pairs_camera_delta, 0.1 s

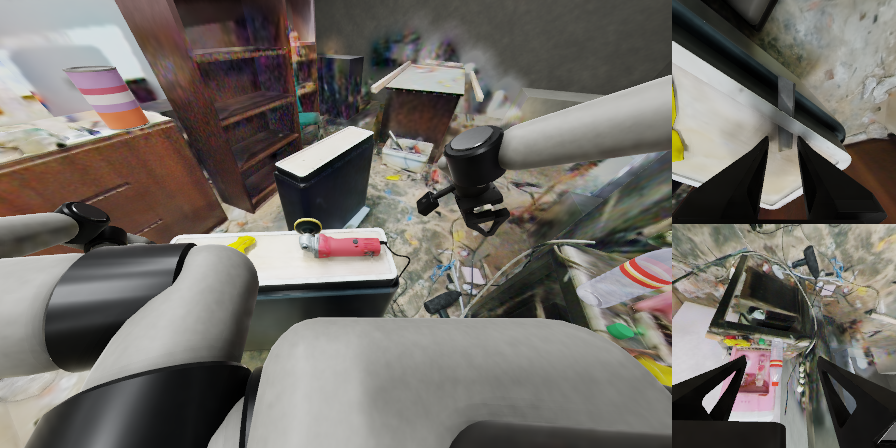R 327 -14 425, 57 65 51, 17 -70 69, 89. L -466 157 548, 0 70 72, -78 45 -43, 34. Base. Camera 1202, 1 -70 -71

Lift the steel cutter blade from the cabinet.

R: position x=+0 y=+0 z=+0 rotation rx=-0.1 ry=-0.1 rz=+0.0 | L: position x=+0 y=+1 z=+1 grip=-1 | base forward=+0 left=+0 turn_left=+0.0
